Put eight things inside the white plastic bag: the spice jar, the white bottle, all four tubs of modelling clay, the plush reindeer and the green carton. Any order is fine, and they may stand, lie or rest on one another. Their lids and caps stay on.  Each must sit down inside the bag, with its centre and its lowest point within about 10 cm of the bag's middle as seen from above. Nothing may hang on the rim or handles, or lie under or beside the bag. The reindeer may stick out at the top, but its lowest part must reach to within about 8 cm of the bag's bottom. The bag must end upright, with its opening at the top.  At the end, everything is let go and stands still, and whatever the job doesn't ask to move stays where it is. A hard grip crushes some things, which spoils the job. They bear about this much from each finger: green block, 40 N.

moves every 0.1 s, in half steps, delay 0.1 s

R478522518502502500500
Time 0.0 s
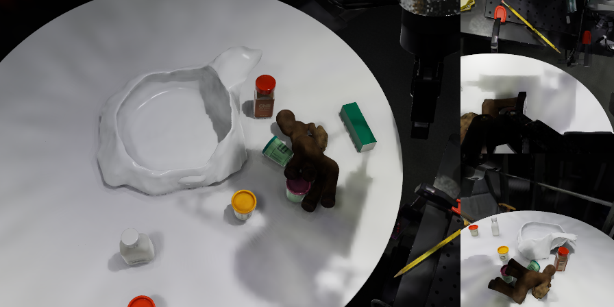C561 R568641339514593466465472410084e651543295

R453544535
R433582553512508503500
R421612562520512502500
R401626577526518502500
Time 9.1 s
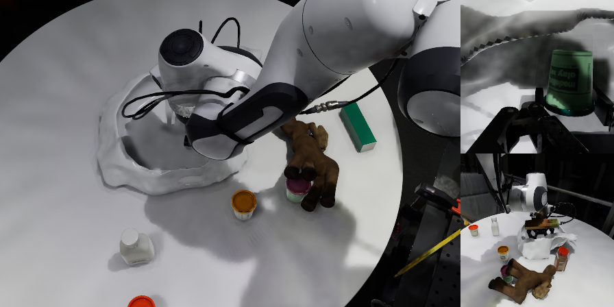C561 R484727391501598518492518402051e565592333

hold
R502500500498500500514
R502498500498500500512
R502496500498500500512
R502496500498500500506
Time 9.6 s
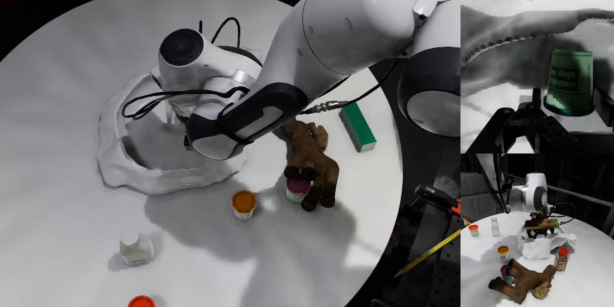C561 R484727391501598518491518402063e565592333

R511468488
R521442478
R521394470
R523356460
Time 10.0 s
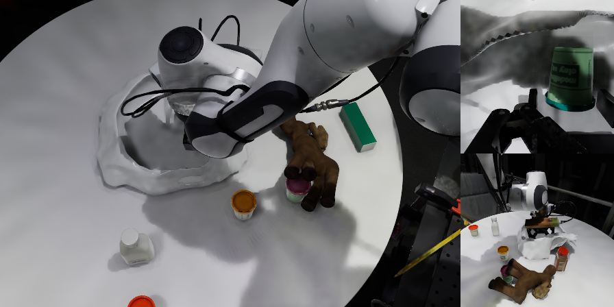C561 R483723391500598518491518402063e566588332

R539326453497508495500
R558314449495518493500
R604332455496538491500
R642358461494552489500
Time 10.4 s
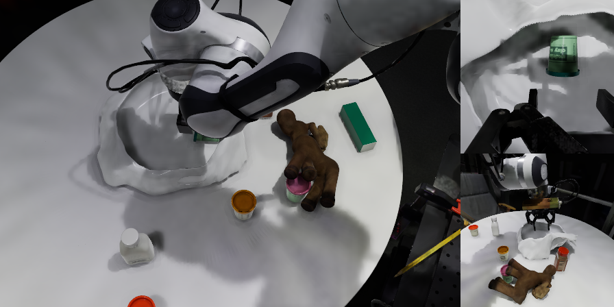C561 R484699388501598519484519403063e573575327

R678402472492562488500
R698434476490568490500
R703466481490570492500
R698486482489570494500
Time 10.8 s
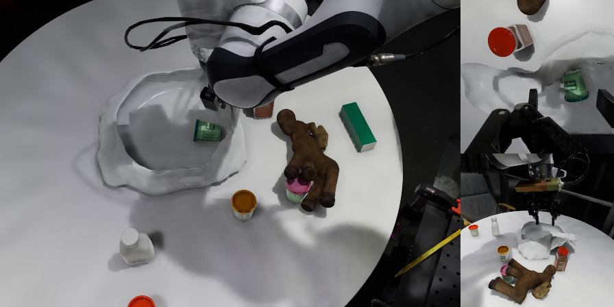C561 R508687390512598517454521413063e584562323

R695502481489570495500
R691512480486570497500
R687522480486570499500
R682528483487572501500
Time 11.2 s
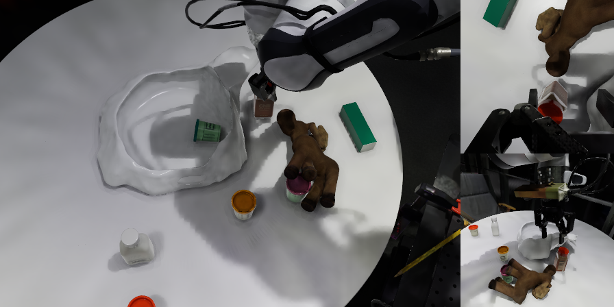C561 R535690393520598509428521434063e593556323

R665540485489568502500
R646552489491564504500
R621554488493552505500
R601554485493544505500
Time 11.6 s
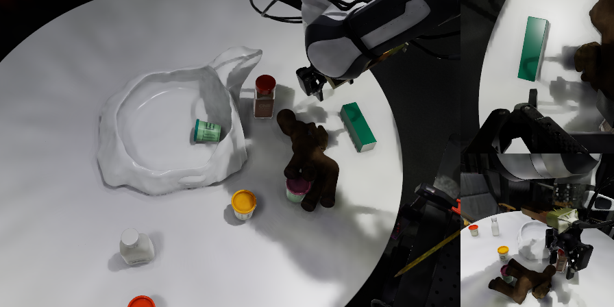C561 R560697396523597499410520460063e597554326

R575550484495530505500
R553548483495520505500
R529534482497510505500
R512520482497506503500
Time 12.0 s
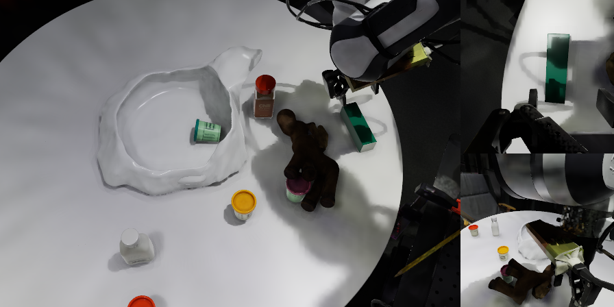C561 R570704396522597495406520472063e598555328

R503510484
R500504484497502503500
R499502485497502505500
R499502485497502505500
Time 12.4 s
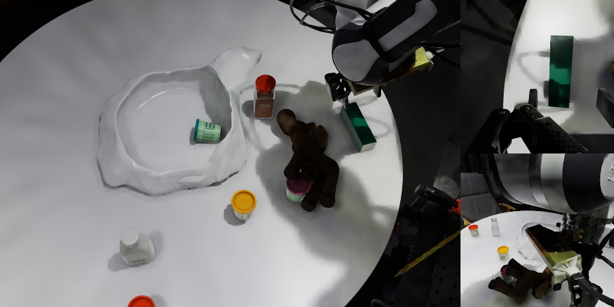C561 R571705395522597495406520472063e597555329

R499502485
R499500487
R498498491
R499496494
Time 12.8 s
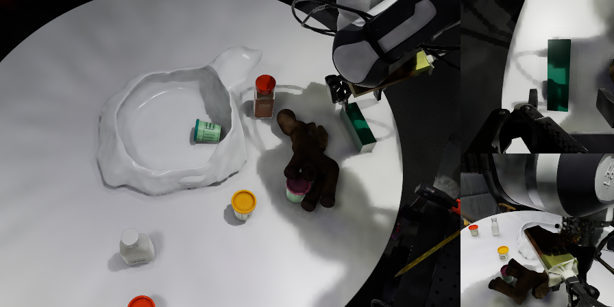C561 R571706394521598494405518473063e598555329

R500494498
R500494498
R500494500
R500496498
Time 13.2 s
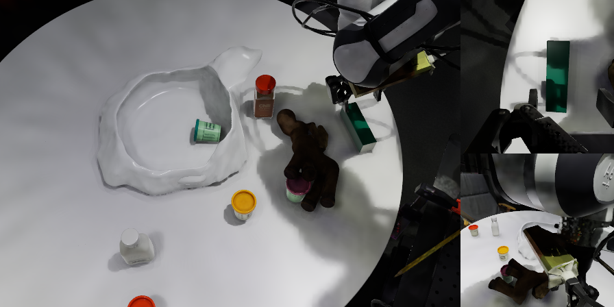C561 R571705394520598493405517472063e598555328

hold
hold
hold
hold
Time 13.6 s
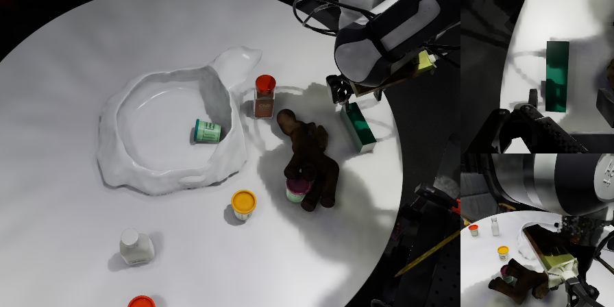C561 R571705393519598493405517472063e598555329

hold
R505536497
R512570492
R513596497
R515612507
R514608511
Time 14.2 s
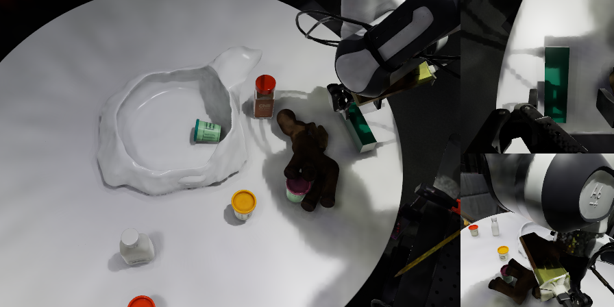C561 R572713391518598493405516473063e595558331

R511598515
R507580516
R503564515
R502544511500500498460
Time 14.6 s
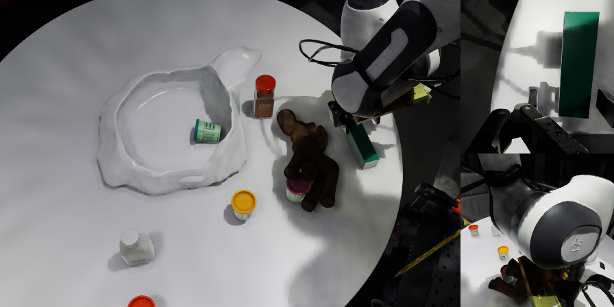C561 R574724391519598493405516473063e590564336

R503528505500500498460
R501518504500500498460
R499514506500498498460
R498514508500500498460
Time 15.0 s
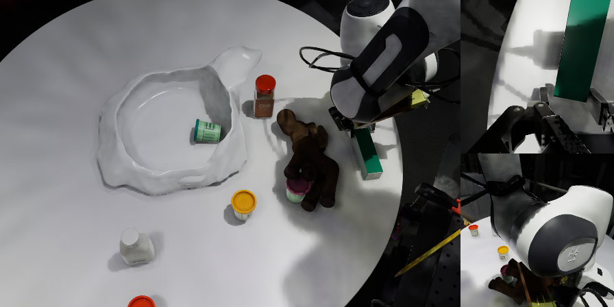C561 R575726391519598493405517473036e589565337

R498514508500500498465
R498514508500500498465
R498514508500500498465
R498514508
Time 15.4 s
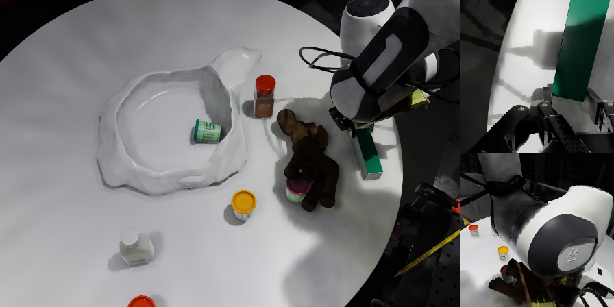C561 R575726391519598493405517473036e589565337

R498514508
R498514508
R498514508
R498508508500500498528
R499504506500500498528
R499502506502502498528
R499500504502504498521
